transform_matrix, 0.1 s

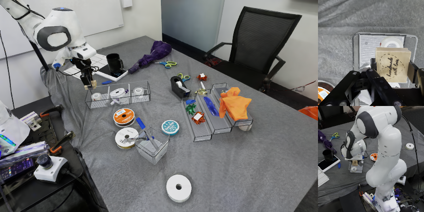R 377 83 111, 0 1 -100, 45 89 1, 50. Camera 251 -713 606, 41 61 -68, 81 -59 -4
matrix: -0.894 0.448 0.003 0.377 0.448 0.894 0.014 0.083 0.004 0.013 -1.000 0.111; gripper: 0.050

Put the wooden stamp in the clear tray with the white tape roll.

matrix: -0.887 0.461 0.004 0.382 0.461 0.887 0.004 0.087 -0.002 0.006 -1.000 0.112; gripper: 0.009
